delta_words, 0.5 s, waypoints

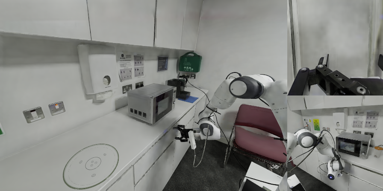R 262 638 848, -85 31 43, -24 -95 21, 87. Camera 548, 0 32 95, 100 0 0

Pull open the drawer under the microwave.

R left 17 down 13 away 15 tipnear 1 tipright 2 open 1
